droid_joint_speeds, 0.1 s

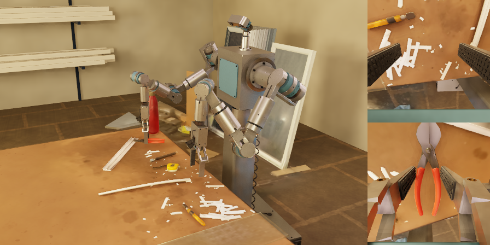R joints 150 -87 -110 -66 22 123 39, 481 -221 45, -1 -1 -100, -32 -95 1, 45. L joints -123 -79 109 -117 -33 140 -37, 421 393 134, 4 -3 -100, -1 -100 3, 92. Camera 947 1676 859, -32 -88 -34, -94 34 0

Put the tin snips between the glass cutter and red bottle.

[-0.06, -0.07, 0.16, 0.00, -0.19, 0.01, -0.12, 1.00, 0.00, 0.00, 0.00, 0.00, 0.00, 0.00, 0.00, 0.01]
